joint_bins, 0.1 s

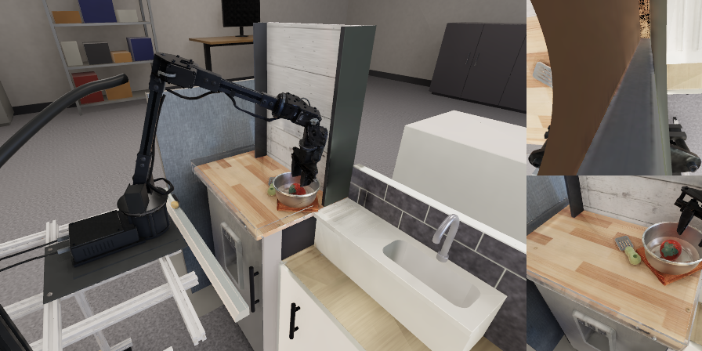R joints -24 19 2 16 71 -22, 339 -118 90, 1 21 -98, -13 -97 -21, 35. Camera -56 -580 434, 46 74 -49, 84 -54 -1

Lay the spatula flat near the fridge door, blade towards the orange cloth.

136 127 130 125 126 123 184
